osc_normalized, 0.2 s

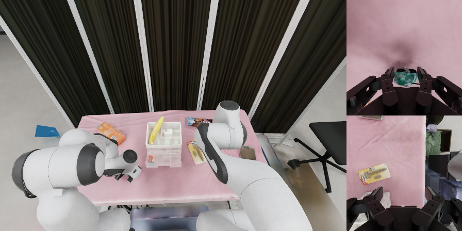R 329 -252 305, 0 2 -100, -100 4 0, 85. L 356 272 41, 18 35 -92, -85 53 3, 47. Camera -129 -37 1082, 68 -2 -73, -3 -100 -1

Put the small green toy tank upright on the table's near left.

[0.000, 0.000, 0.000, 0.000, 0.000, 0.000, -1.00, -0.001, -0.003, -0.021, 0.005, -0.001, 0.003, 0.84]
